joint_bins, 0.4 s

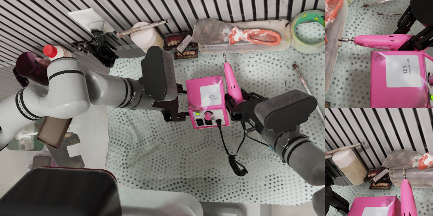R joints -13 74 -135 -114 -126 -10 187, 273 -156 69, 57 54 -62, 36 -84 -40, 29. L joints -48 -109 123 98 127 82 -172, 259 -35 69, 4 -38 -93, -99 -11 0, 44. Camera 140 -201 855, 13 26 -96, 3 -96 -26

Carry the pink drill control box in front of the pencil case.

121 128 132 130 151 130 104 64 121 127 130 119 124 121 132 173
